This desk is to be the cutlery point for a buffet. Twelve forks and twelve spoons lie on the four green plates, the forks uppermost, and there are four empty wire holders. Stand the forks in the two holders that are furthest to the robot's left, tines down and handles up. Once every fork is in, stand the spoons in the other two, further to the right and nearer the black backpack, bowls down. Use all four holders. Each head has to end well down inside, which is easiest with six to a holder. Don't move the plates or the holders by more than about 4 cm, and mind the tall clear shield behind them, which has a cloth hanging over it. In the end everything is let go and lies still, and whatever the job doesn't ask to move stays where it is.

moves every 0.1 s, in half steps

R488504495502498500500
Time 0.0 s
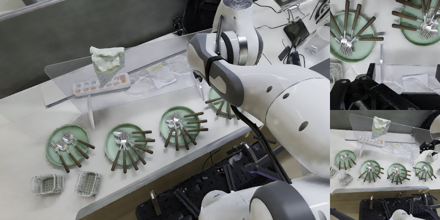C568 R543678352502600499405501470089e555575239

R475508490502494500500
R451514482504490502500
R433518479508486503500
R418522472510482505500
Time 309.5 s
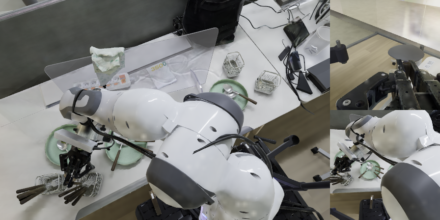C568 R415693252466528410407503536015e514593266

R487550509504498504490
R485546511504498504490
R485544511504498504490
R483540511504498504490
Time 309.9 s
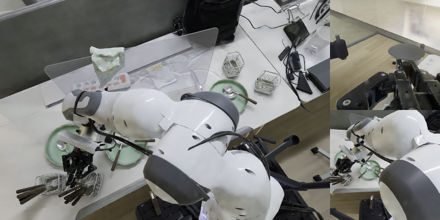C568 R415697252466528410407503536015e512595267

R483540511504498504490
R481540513504498504490
R481542513504498504490
R481536511504498504490
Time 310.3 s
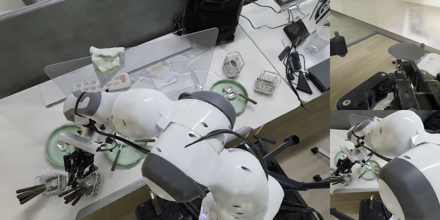C568 R415699252466528410407503536015e511596268

R483532511504498504490
R483526511506498504490
R483524511506498504490
R483522511506498502490
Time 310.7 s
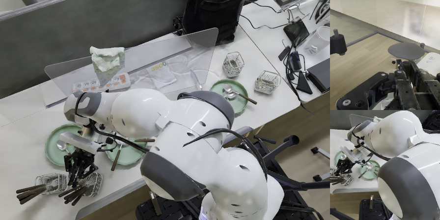C568 R415700253466528410407502536015e511597269

R483522509
R485520507
R490516503
R496512500
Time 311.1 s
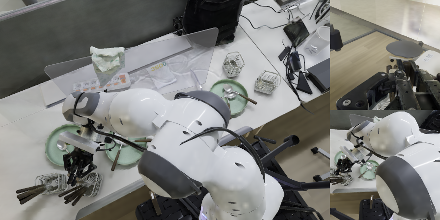C568 R413702254466529411407501536015e510598270

R498504500
R502500498
R502496498
R502494498
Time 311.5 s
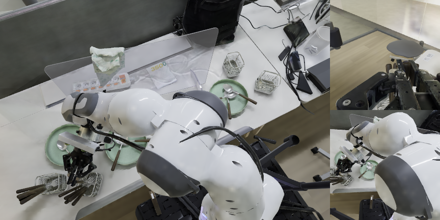C568 R413703254467530411406500535015e509599270

R502496498
R504496500
R504496500
R504496500
R504496500
R504496500
R504496500
R504496500
R504496500
R504496498
R504498496
R504500496
hold
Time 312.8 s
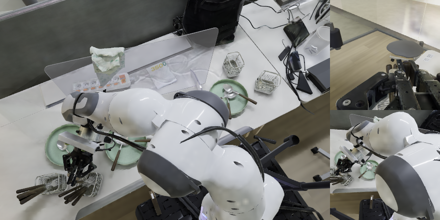C568 R413703254467530411406500535015e509599270

hold
hold
hold
hold
R498500502500500500516
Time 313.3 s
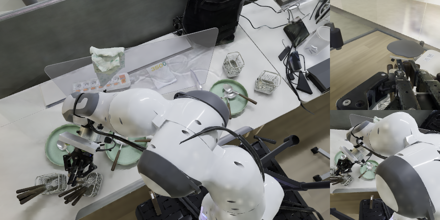C568 R413703254467530411406500535015e509599270

R498500500498500500516
R498498500498500500516
R498498500498500500507
hold
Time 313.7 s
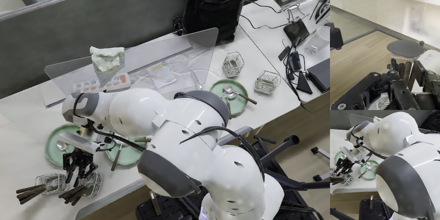C568 R413703254467530411406500535031e509599270

hold
hold
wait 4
R501488510
R505478518
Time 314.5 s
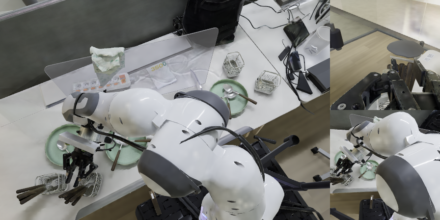C568 R414703254467529410406501535031e510599270

R508458533502498500500
R511442543506494498500
R505454546518482495500
R497472544529472492500
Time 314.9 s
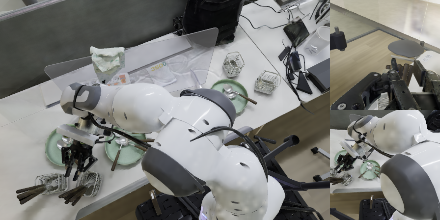C568 R414697260470533410405500532031e511597270

R485502537537466491500
R476526530539462491500
R470544528541460491509
R464556531541458493509
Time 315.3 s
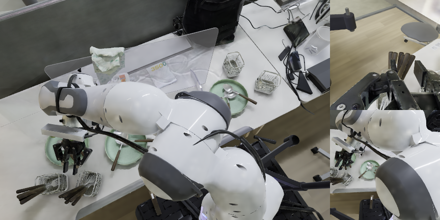C568 R413697264487551415401499515037e509598269

R461562539538458495514
R458562545538458497507
R460558551538458499514
R462552555538458501508
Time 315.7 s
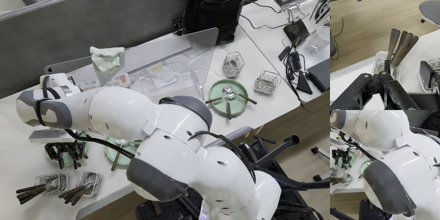C568 R409703269503567426400499495053e502604268

R464546557538456503514
R464544557536454505508
R465544560536452507515
R465544560535450509509
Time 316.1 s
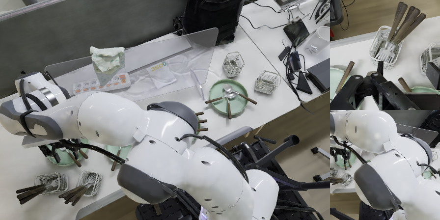C568 R406707276513579440402501479067e497609268

R467546560533450513515
R467544560533450515508
R465544562533450517514
R463544563533448519507
